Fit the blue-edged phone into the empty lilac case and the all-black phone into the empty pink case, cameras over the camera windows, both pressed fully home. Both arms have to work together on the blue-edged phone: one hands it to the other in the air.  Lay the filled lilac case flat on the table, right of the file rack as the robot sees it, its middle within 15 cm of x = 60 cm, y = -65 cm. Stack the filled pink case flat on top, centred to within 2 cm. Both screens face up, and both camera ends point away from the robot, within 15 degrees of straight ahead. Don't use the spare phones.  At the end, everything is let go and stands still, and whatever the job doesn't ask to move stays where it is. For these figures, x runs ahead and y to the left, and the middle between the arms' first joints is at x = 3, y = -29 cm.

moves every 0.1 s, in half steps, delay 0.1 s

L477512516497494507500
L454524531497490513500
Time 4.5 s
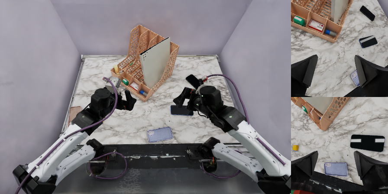C561 R552661336466556575591541510085 L481660337549540578587467463085

L433536546494484520500
L448530534496490517500
L450530526496494519500
L446528525496496519500
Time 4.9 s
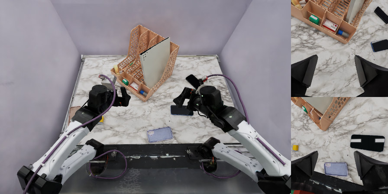C561 R552661336466556575591541510085 L472664343537545581592473473085

L427534531495492522500
L446530523494496518500
L447532518493498516500
L444530515493498516500
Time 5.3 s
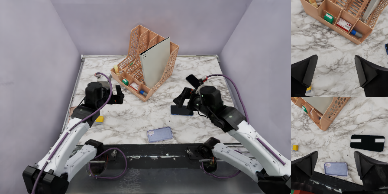C561 R552661336466556575591541510085 L462669347528550582596480480085

L424536519491494516500
L444528515493496514500
L446530508491498512500
L444530505491500512500
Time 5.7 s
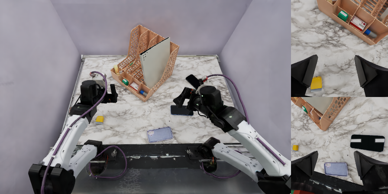C561 R552661336466556575591541510085 L452673350519555581598485487085

L424534507489496513500
L442528505490496510500
L447526500490500510500
L444526496492500510500
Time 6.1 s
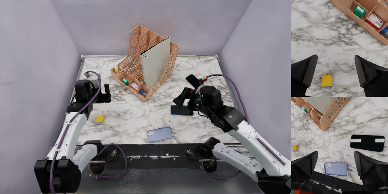C561 R552661336466556575591541510085 L441677351511561579599490494085

L425528495490496510500
L441524495492496508500
L446526490491500506500
L445526486491500506500
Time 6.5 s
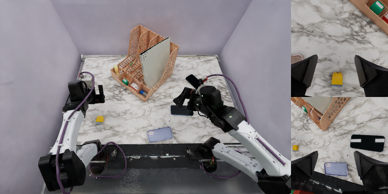C561 R552661336466556575591541510085 L430681350504564576600494500085

L426532482489496505500
L444528486489498505500
L450530481488500503500
L450528477490502502500
